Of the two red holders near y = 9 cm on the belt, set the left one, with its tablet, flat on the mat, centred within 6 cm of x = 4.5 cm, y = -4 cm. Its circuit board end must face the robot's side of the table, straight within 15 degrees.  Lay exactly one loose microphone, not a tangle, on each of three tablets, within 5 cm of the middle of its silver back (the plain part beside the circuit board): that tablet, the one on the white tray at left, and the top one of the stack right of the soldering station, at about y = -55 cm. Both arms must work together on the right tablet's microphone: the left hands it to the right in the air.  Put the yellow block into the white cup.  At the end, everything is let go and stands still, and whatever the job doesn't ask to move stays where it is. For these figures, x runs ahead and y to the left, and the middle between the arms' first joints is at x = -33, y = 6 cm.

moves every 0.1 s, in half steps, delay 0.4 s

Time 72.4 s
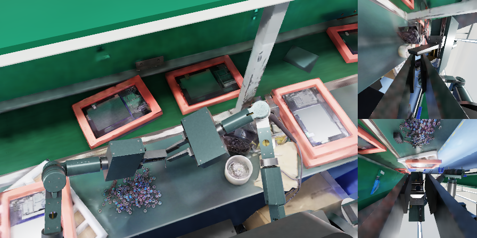C559 R490685329414542471532500405020e572695277 L490682329589535529533406511007e425701234

hold
hold
hold
hold
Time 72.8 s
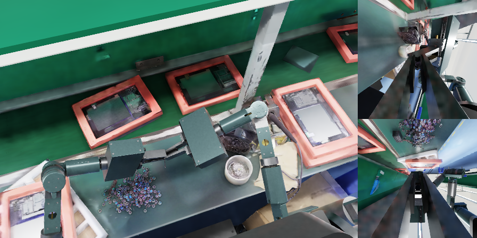C559 R490685329414542471532500405008e574696278 L490683329589535530533406511007e425701234

hold
hold
hold
L500498500500500500510
L500498500500500500510
L500500500
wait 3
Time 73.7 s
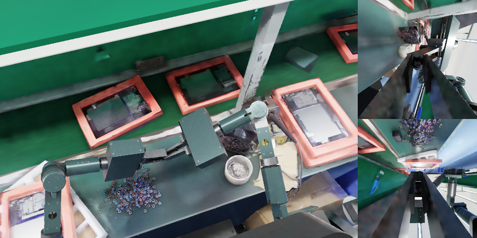C559 R490685329414542471532500405008e574696278 L490682329589535529533406511017e425701234

R511500504508500503500 L492496504500500500526
R523502506516498503500 L485492506500500500526
R537504510525498506500e573526514 L480494515495498503505e445492520
R547506516533498509500e593530512 L479500525488496504500e435486531
R555514518537494504500 L480510527485494508500
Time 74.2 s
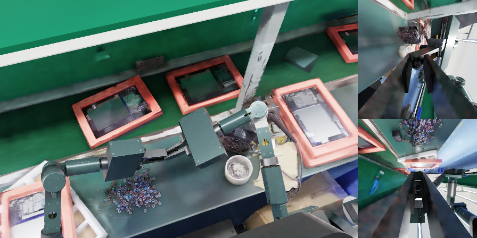C559 R490684329414542472532503405008e577697279 L490681329589534529532406510037e423700235

R552508520537494504500 L487512525484494505500
R569500534548488508500 L486520529475490506500
R589500544561482506500 L482532536467484510500e465478541
R599498556565478501500 L480536540465482511500e461476542
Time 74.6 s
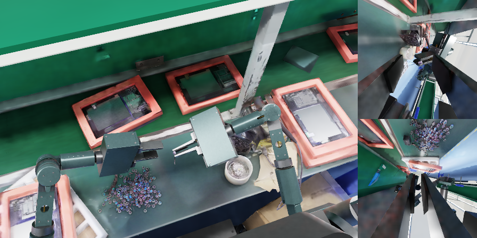C559 R499685332412543479534526410008e590701281 L485682334587539530534408519043e416698240

R606492563566474497500 L475542538461480515500
R608486568561472493500 L473542542460474514500
R607486565559470488500 L472544541460472514500
R609484564554470482500 L468544540459470516500e482466549
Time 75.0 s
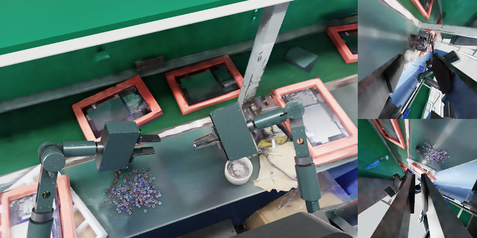C559 R517685340412546486543563435008e605701287 L482689341581551528536418544043e413695248

R613482559549470478500 L465544541456466517500e479462552
R614486555545472473500 L459544541460462520500
R616490551540476469500 L459540541462460519500
R618498546536480468500e566452541 L460536539465460518500
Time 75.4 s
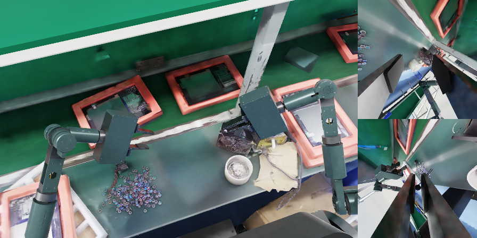C559 R541682354419558489559579481008e624696302 L476699350569568524531442575043e411689258

R621506542533482465500e566456524 L455534540466458520500e492454550
R618516537531488464500 L455532540468456521500e490450549
R620526533529492463500 L451530540472454522500
R617540528524496466500 L456526536476458522500
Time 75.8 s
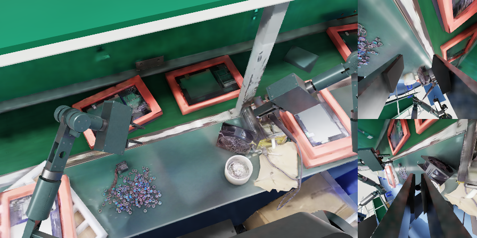C559 R566680365436577496575564518008e641686314 L465709359550584520510472596043e410681268

R614550525523500468500 L463520534481462519500
R607562521522502472500 L468518532486466516500e498450537
R602570521519504475500 L472516528487470515500e494446536
R597580520518506478500e518526415 L475514525492478512500
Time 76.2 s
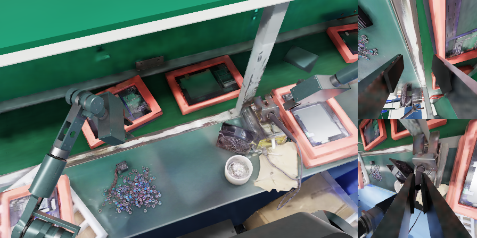C559 R592686373458590510586536535008e655679312 L455716367530595513478493597043e411671278

R589588517516508482500e506532407 L488512523495486509500
R577588515515508488500 L493524527496488507500
R569590515513508492500 L495532534496488507500e521444532
R550572508508506494500 L501526522497492503500e513454525
